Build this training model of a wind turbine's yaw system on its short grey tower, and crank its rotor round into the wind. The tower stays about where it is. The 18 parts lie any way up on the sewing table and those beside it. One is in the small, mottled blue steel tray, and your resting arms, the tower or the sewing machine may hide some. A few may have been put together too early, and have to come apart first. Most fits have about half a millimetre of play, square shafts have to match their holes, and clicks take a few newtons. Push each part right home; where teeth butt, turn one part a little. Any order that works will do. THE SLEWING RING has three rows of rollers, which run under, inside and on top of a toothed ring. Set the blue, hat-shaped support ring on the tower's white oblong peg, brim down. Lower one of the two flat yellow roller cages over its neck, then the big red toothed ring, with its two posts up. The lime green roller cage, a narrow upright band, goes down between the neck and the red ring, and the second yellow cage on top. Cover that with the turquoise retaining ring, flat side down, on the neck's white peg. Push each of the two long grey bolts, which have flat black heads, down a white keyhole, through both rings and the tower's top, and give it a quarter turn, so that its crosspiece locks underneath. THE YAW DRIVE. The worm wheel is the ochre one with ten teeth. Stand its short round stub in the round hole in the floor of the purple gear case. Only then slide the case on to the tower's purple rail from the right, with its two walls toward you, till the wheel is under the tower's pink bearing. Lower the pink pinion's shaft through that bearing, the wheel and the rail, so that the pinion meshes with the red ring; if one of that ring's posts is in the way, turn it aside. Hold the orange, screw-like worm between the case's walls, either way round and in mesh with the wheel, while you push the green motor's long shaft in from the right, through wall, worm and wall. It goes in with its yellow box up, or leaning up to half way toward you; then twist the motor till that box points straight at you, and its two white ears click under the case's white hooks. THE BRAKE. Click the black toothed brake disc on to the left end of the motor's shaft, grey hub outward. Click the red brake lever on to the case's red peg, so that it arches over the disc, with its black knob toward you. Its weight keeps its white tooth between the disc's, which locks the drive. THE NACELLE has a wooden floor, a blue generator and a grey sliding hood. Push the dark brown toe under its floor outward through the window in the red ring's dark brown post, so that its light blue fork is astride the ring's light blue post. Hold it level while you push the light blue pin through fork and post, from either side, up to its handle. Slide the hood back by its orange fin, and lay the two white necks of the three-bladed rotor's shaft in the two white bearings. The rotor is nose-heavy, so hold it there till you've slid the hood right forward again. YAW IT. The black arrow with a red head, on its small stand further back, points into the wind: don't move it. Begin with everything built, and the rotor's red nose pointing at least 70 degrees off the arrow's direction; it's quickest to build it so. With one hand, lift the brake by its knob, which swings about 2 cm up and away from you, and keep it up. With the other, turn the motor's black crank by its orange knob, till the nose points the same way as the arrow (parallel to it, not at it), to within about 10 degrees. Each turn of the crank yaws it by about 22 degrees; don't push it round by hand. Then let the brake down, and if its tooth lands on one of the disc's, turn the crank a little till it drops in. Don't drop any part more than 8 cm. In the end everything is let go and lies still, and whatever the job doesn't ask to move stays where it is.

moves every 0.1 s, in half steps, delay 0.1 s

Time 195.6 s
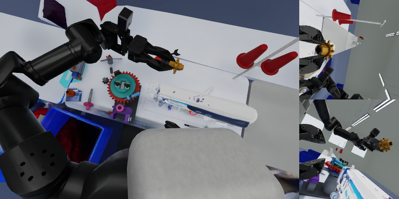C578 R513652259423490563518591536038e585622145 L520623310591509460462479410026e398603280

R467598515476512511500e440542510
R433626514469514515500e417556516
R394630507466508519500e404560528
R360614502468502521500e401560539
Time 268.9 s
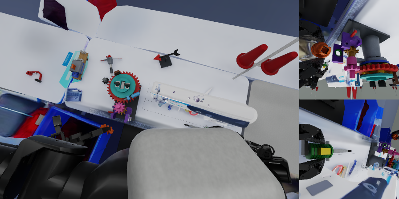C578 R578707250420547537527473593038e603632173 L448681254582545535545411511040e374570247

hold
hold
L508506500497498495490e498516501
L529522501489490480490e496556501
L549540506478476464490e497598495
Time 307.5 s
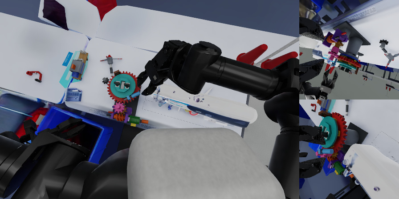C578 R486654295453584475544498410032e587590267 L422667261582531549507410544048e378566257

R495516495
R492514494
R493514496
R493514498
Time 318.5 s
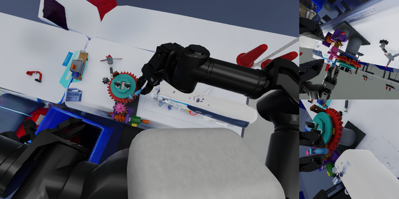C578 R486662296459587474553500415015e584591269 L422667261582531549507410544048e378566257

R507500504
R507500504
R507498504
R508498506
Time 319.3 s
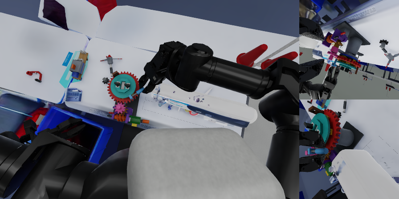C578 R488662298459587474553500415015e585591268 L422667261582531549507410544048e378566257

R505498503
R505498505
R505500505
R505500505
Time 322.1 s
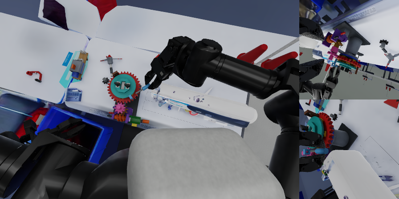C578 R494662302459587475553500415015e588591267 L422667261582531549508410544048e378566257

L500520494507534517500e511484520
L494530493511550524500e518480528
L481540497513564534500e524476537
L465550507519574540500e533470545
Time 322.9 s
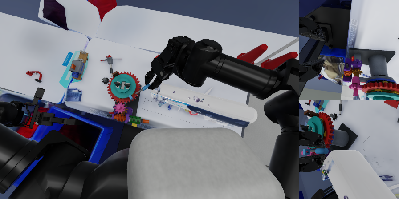C578 R495662302459587474553500415015e588591267 L410685262572568486567427488048e389558271

L460550645550594540500e564486562
L493540667551590530500e567494559
L526530675551586522500e567500557
L560524670550580516500e567502550
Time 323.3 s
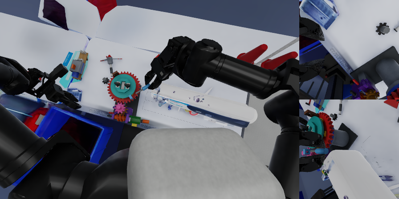C578 R495662302459587474553500415015e588591267 L403695291536591479553461425048e401555283

L589516654547572506500e563506543
L602510628539562500500e555508537
L598506596530548496500e547510529
L584502569523536494500e534508520
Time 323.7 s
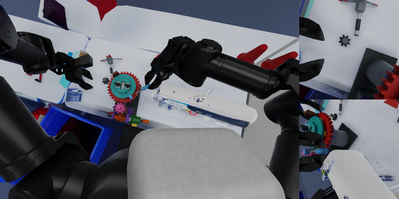C578 R495662302459587474553500415015e588591267 L418698319525597494512491401048e412556291

L552500538514522496500e522504511
L523500515506508498500e510502506
L507500504
hold
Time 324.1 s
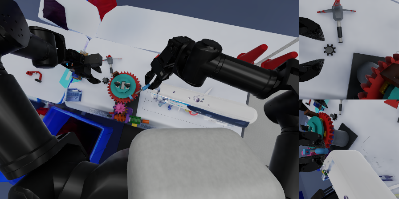C578 R495662302459587474553500415015e588591267 L427698327527596499499500400048e417557293

hold
hold
L506518498500500500491
L508532500500500500491
L510534499498500501493
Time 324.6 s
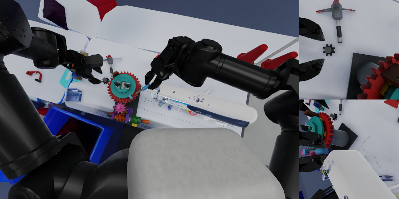C578 R495662302459587474553500415015e588591267 L428700326527596499498500400045e417559294

L507524502
L507518502
L505516503
L505514503
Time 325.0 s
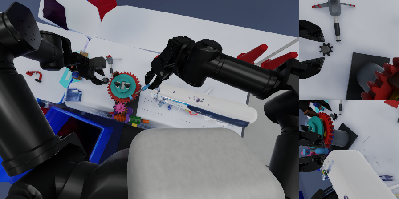C578 R495662302459587474553500415015e588591267 L429705326526596499498499400040e418563295

L502512501
L502510501
L503510503
L503508503
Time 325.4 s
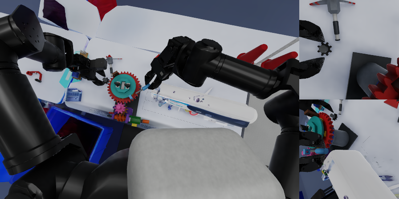C578 R494662302459587474553500415015e588591267 L430707326526596498498499400040e418565296

L503508503
L503506503
L503504503502500499468
L501500504502500499468
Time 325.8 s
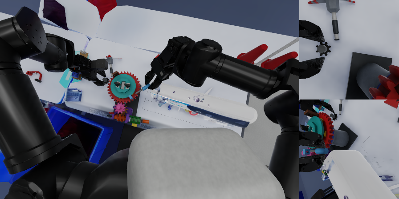C578 R494662302459587474553500415015e588591267 L430709326526596499498499400037e418566296

L501500502500500500475
L501500502500500500489
L501500502500500500489
L500500500500500500489
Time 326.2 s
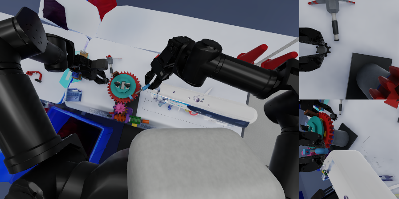C578 R494662302459587474553500415015e588591267 L431709326526596499498499400020e418566296

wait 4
L480480501499494502490e490482492
L439436496493484504490e471446475
L412404488491474505490e456418458
L424418487495476503490e460430459
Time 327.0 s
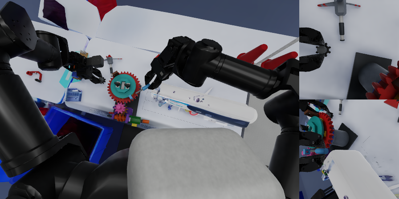C578 R494662302459587474553500415015e588591267 L424701325525597497505496400020e416561294

L464460491498488501490e480466478
L491488496
hold
hold
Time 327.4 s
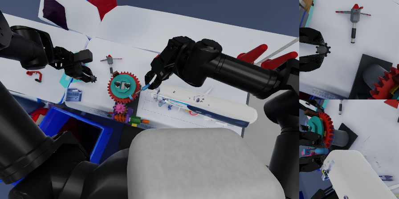C578 R494662302459587474553500415015e588591267 L417694324524597497513494401020e411554289

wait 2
L489498497498496501490e493500496
L461492492496486499490e475498484
L421486484492472500490e452498469
L388482468487458497490e431502450
L379484443481448493490e414510434
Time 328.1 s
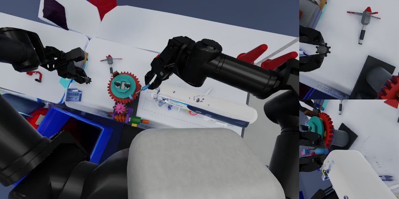C578 R494662302459587474553500415015e588591267 L407691321526596495526488404020e404554284

L388494414475440484490e407522421
L419506391472436472490e406542411
L458518374468434459490e411562406
L508526367463436448490e421582405
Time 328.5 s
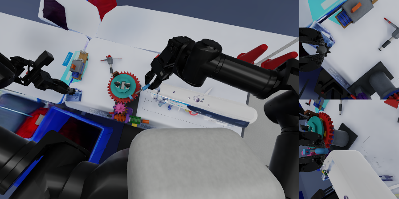C578 R494662302459587474553500415015e588591267 L389690302544589491558464427020e387560269

L554530376463442437490e437600411
L597524400467448430490e457614423
L620516421468456426490e475620438
L632504444470464425490e494622454
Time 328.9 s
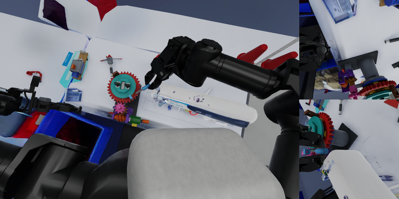C578 R494662302459587474553500415015e588591267 L403694279582557496553422466020e376579253

L630494467475472430490e509616471
L616484484479478437490e518602483
L594482494484484446490e523584492
L568484499489492459490e522562498
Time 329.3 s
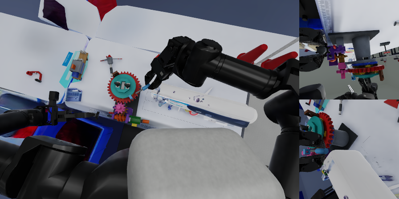C578 R494662302459587474553500415015e588591267 L427691272599512507513402488020e377600247

L541492499494496477490e515536500
L515498502498498492490e504512501
hold
hold
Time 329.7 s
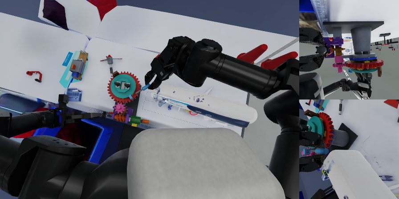C578 R494662302459587474553500415015e588591267 L434689272599498510498400492020e379607247

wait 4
L508500498
L514500498
L516500498
L512500497
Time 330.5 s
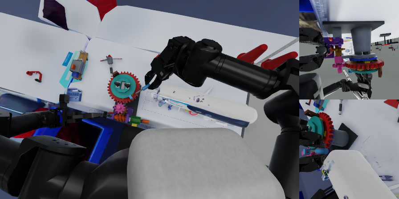C578 R494662302459587474553500415015e588591267 L436689272599498510499400493020e379607247

L510500497
L508500498
L508500498
L506500498
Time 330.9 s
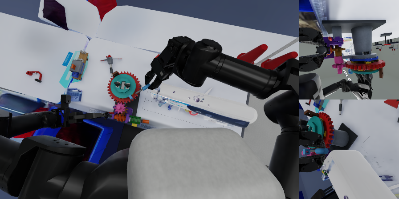C578 R494662302459587474553500415015e588591267 L438689272599498510499400493020e379607247

L506500498
L506500498
L508500498
L508500498
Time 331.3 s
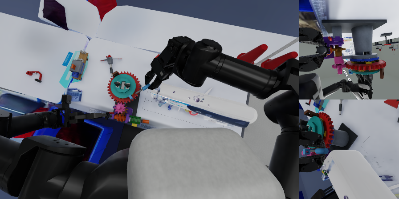C578 R494662302459587474553500415015e588591267 L439689272599498510499400493020e379607247

L508500498
L508500498
L504500499
hold
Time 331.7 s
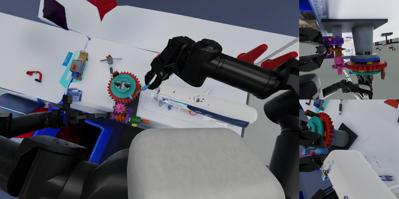C578 R494662302459587474553500415015e588591267 L440689272599498510499400493020e379607247

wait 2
L510500497
L516500498
L516498498
L512498497
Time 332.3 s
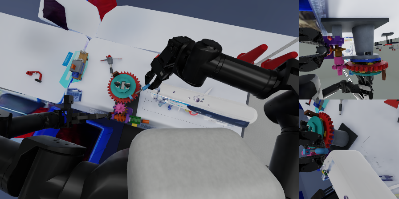C578 R494662302459587474553500415015e588591267 L442689271599498510499400493020e379607247

L510500497
L512500497
L512500499
L512500497
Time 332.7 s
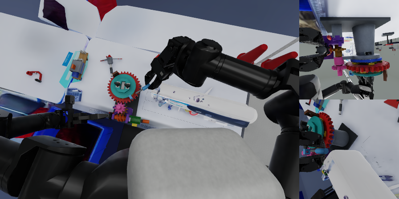C578 R494662302459587474553500415015e588591267 L443689271599498510499400492020e379606247

L510500497
L508500498
L504500499
L504500499
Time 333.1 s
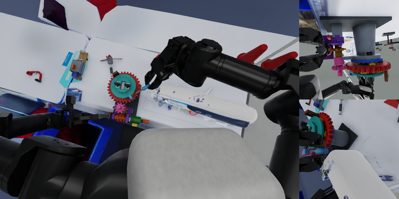C578 R494662302459587474553500415015e588591267 L444689271599498510499400492020e379606247

hold
hold
hold
hold
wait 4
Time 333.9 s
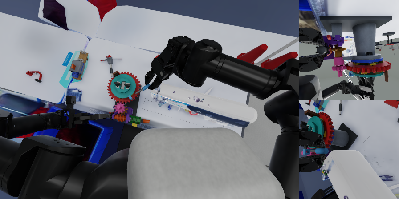C578 R494662302459587474553500415016e588591267 L445689271599498510499400492020e379606247

hold
L500500500
L496500501
L498500501500500500514
L498500501500500500512
L498498501500500500510
L494500502
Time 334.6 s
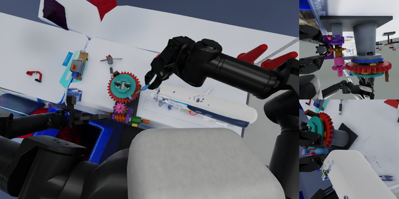C578 R494662302459587474553500415016e588591267 L445689270599498510498400493029e379607247

L494500502
L494500502
hold
hold
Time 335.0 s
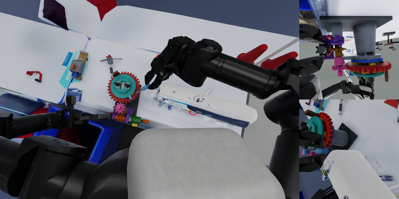C578 R494662302459587474553500415016e588591267 L445689271599498510499400493030e379606247

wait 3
L492502494501502504500e496490499
L469506475500508516500e487468499
L438510452502516532500e480436501
L410508435504524545500e477408506
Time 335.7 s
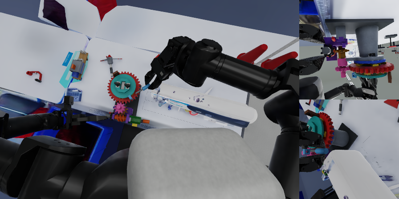C578 R494662302459587474553500415016e588591267 L440690267600506506507401492030e377601247

L390502422503534551500e481388515
L380492414504540553500e493378527
L378480423504544553500e509374541
L388468430503550549500e525380553
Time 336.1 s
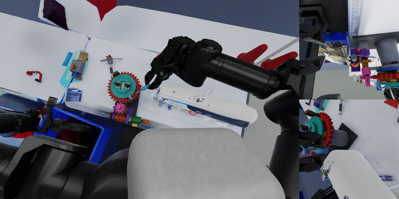C578 R494662302459587474553500415016e588591267 L418691251589541483539409483030e375580251

L405462445503550541500e536394557
L425462458500544533500e541416553
L447468471500534523500e539440546
L471478485499520513500e527466530
